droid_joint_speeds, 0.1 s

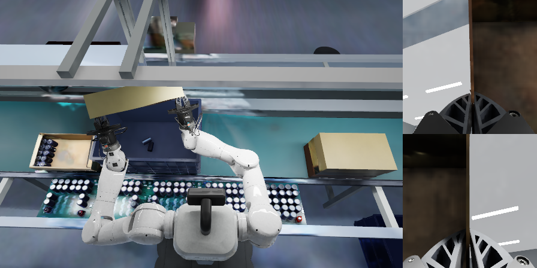R joints -15 -90 2 -61 20 -42 -70, 553 127 640, 44 14 88, 32 -95 -1, 3. L joints 98 -33 -103 -104 -30 -42 33, 437 480 634, 51 17 84, 34 -94 -2, 3. Camera -155 -3 1369, 55 3 -84, 3 -100 -2

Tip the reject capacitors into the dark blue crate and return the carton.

[-0.01, -0.04, 0.02, 0.08, -0.08, -0.11, -0.04, 1.00, 0.01, -0.02, -0.02, -0.02, 0.05, -0.01, 0.02, 1.00]
